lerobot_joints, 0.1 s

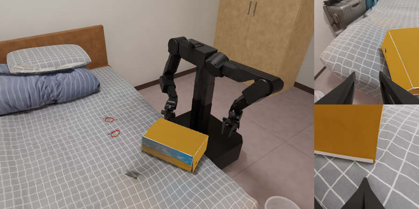R joints -2 18 66 -101 -13 -30 23, 286 45 24, 70 51 -49, 58 -81 -1, 0. L joints -25 -95 -60 129 120 34 81, 153 472 173, 85 37 -38, 39 -92 -2, 39. Camera 1067 1112 1097, -46 -69 -56, -83 55 0
{"right_j1.pos": -2.2, "right_j2.pos": 18.0, "right_j3.pos": 65.6, "right_j4.pos": -100.8, "right_j5.pos": -13.1, "right_j6.pos": -30.3, "right_j7.pos": 23.5, "right_grip.pos": 0, "left_j1.pos": -25.5, "left_j2.pos": -94.5, "left_j3.pos": -60.2, "left_j4.pos": 129.0, "left_j5.pos": 120.5, "left_j6.pos": 34.2, "left_j7.pos": 80.9, "left_grip.pos": 39}

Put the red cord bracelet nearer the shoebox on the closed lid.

{"right_j1.pos": -8.7, "right_j2.pos": 22.2, "right_j3.pos": 59.3, "right_j4.pos": -107.3, "right_j5.pos": -19.8, "right_j6.pos": -29.9, "right_j7.pos": 35.5, "right_grip.pos": 0, "left_j1.pos": -25.5, "left_j2.pos": -94.5, "left_j3.pos": -60.2, "left_j4.pos": 129.0, "left_j5.pos": 120.5, "left_j6.pos": 34.2, "left_j7.pos": 80.9, "left_grip.pos": 40}
